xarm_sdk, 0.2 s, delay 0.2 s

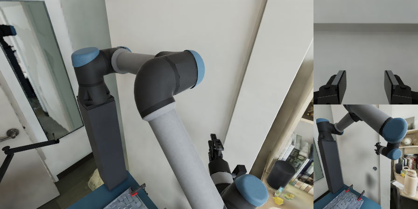R 290 -504 498, 70 69 19, 13 13 -98, 41. Camera -233 -721 996, 57 64 -52, 75 -67 0
arm.set_servo_cartesian([290.2, -503.7, 498.4, -79.3, -0.1, -45.4])
arm.set_gripper_position(411)

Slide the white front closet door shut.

arm.set_servo_cartesian([273.8, -505.6, 523.7, -79.6, 0.1, -45.3])
arm.set_gripper_position(850)
